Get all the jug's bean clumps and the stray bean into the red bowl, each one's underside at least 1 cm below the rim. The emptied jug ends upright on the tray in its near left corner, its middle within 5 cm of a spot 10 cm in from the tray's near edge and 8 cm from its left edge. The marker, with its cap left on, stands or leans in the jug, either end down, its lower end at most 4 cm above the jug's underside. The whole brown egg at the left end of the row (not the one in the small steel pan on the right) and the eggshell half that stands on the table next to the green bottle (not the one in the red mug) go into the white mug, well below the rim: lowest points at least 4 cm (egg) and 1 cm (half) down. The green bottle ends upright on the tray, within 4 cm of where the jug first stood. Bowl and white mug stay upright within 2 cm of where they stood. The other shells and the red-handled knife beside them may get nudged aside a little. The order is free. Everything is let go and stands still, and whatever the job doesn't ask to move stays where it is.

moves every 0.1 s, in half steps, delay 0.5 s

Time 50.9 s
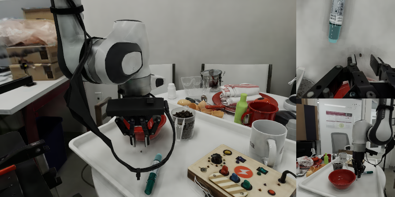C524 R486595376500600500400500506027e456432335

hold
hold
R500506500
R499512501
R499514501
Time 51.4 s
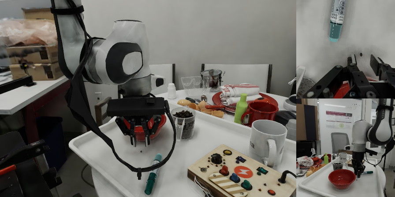C524 R486596376500600500400500505027e456433335

R497518503
R500520503
R500518503
R501518501
R501516501
R501514501
R500512503
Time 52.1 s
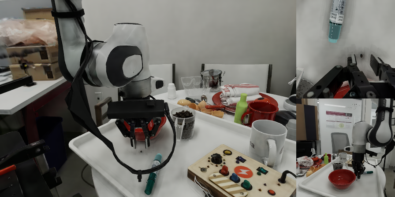C524 R486598376500600500400500505027e457434336

R499510501
R499508501
R499508501
R501506501
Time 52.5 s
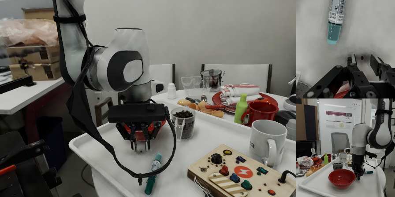C524 R486600376500600500400500505027e458436337

R501508501
R500508500
R500500500500500500500
hold
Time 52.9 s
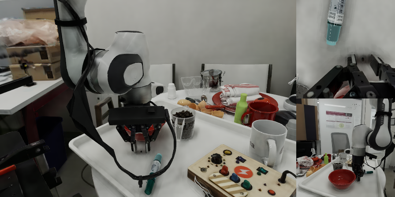C524 R486602376500600500400500505027e458437338

hold
hold
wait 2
R500500500500502500472
R500500500500502500472
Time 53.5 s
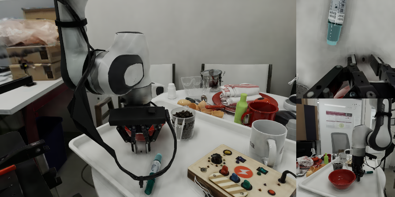C524 R487602376500600500400500504027e458438338

R499500499500502500475
R496502499499500501485
R494502497499500501495
R494502497
R494502497
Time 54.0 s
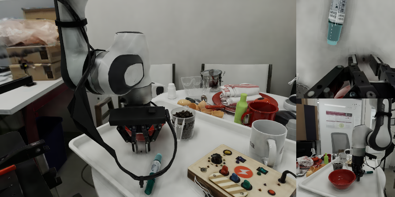C524 R487601377501600500400501504015e458438338

R494502497
R494502497
R494502497
R494502497
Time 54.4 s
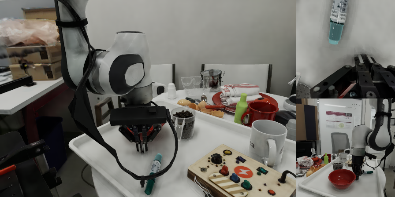C524 R487601377501600501400501504004e458437338

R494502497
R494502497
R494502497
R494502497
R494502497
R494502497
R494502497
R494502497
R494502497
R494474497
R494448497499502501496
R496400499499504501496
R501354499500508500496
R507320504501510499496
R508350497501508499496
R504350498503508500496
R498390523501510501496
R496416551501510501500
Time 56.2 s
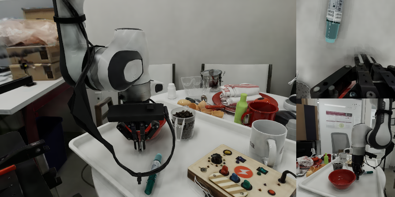C524 R486596378500600499400500505004e456433335

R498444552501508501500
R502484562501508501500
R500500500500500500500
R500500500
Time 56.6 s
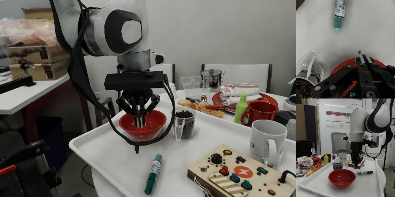C524 R487576381500600499400500509000e449421327

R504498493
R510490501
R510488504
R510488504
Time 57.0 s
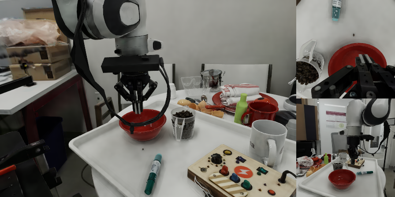C524 R485573386500600498401500511000e446419326

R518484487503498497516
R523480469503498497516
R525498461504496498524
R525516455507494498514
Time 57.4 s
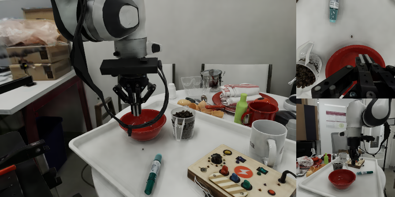C524 R485574385499600498401500511000e447419326

R520542467508492497511
R515560481508492497506
R511568494507492498500
R509552502507492498500
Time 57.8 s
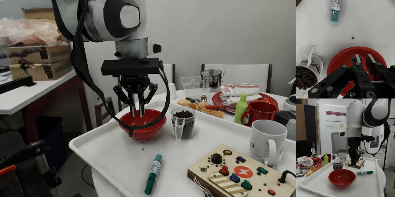C524 R486575382499600497401500511019e448420326

R513544509506492497500
R519536512506492497500
R520530513504492496500
R520528513504494496500
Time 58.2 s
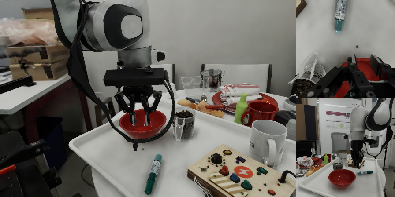C524 R487582377499600499400499510027e451422327

R519524512504494496500
R519522512505494494500
R519514512505494494500
R519508509504496496500
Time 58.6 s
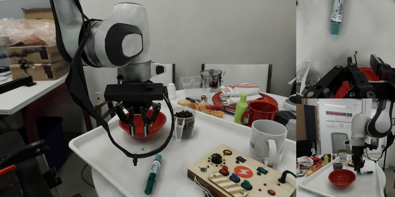C524 R486588377499600499400499509027e454427330

R517502511504496496500
R517498511504496496500
R517496511504496496500
R517502511504496496500
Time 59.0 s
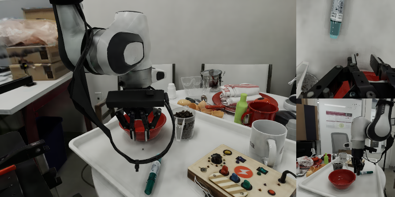C524 R486592377499600499400499508027e456429332

R514508508503496497500
R510514504
R506512503
R506508503
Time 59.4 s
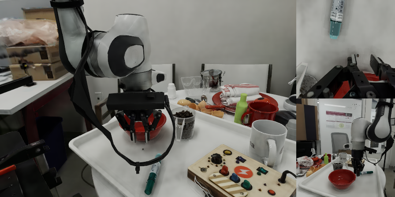C524 R487592377499600500400499508027e456430333

R506504503
R506500503
R506500503
R503500503
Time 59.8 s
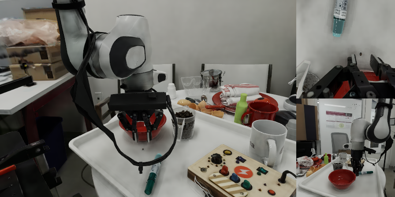C524 R488593378500600500400500507027e456431333

hold
hold
hold
hold
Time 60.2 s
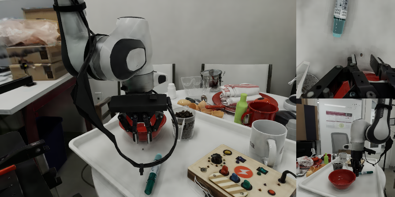C524 R488594378500600501400500506027e457432334

hold
R500504500
R499510499
R499514499
R497518500
R497520500
R499520501
R499518501
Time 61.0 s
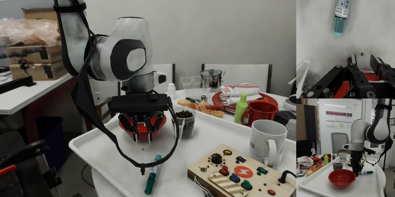C524 R488594378501600501400501506027e457432334

R501516501
R501516501
R501514501
R501512501
